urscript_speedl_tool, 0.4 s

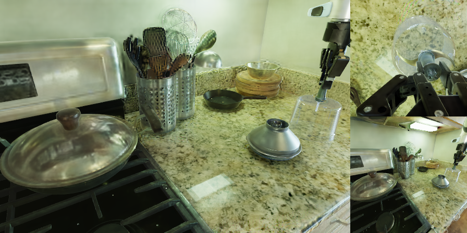R 431 206 610, 0 100 0, -28 0 -96, 28. Camera 366, -1 45 89, 100 1 0

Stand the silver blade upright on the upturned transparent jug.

speedl(in_tool([0.001, 0.001, 0.000, 0.00, 0.00, 0.00]), a=5)
rq_move(238)
